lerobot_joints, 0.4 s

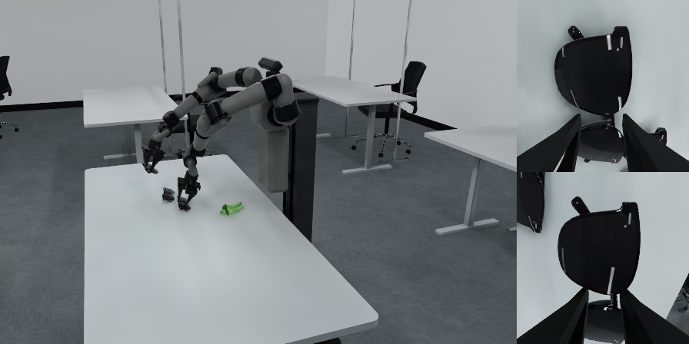R joints -63 63 -78 -86 -5 6 -40, 526 -343 123, 31 3 -95, 94 13 31, 29. L joints -73 -17 -113 -70 -113 -45 -10, 409 -117 25, 35 -5 -93, 93 -11 36, 38. Torso joints 619. Base. Camera 680 1759 840, -30 -89 -34, -95 32 0
{"right_j1.pos": -62.8, "right_j2.pos": 62.8, "right_j3.pos": -77.6, "right_j4.pos": -85.8, "right_j5.pos": -4.5, "right_j6.pos": 6.5, "right_j7.pos": -39.6, "right_grip.pos": 32, "left_j1.pos": -72.7, "left_j2.pos": -16.6, "left_j3.pos": -112.9, "left_j4.pos": -69.7, "left_j5.pos": -113.0, "left_j6.pos": -45.2, "left_j7.pos": -9.5, "left_grip.pos": 43, "t1.pos": 618.6, "forward.pos": 0.0, "left.pos": 0.0, "turn_left.pos": 0.0}

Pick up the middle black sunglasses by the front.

{"right_j1.pos": -62.8, "right_j2.pos": 62.8, "right_j3.pos": -77.6, "right_j4.pos": -85.8, "right_j5.pos": -4.5, "right_j6.pos": 6.5, "right_j7.pos": -39.6, "right_grip.pos": 27, "left_j1.pos": -73.5, "left_j2.pos": -15.2, "left_j3.pos": -111.9, "left_j4.pos": -76.7, "left_j5.pos": -107.9, "left_j6.pos": -48.6, "left_j7.pos": -23.3, "left_grip.pos": 43, "t1.pos": 618.6, "forward.pos": 0.0, "left.pos": 0.0, "turn_left.pos": 0.0}
